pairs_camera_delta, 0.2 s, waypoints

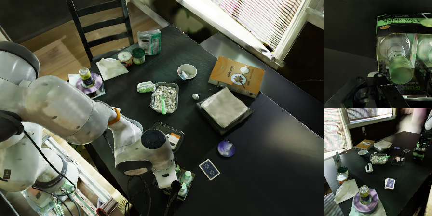R 30 293 914, 17 60 78, 48 -74 47, 40. Camera 1086, 0 -53 -85

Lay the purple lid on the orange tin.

position x=+0 y=-14 z=-20 rotation rx=+0.1 ry=-0.1 rz=-0.2 grip=-1
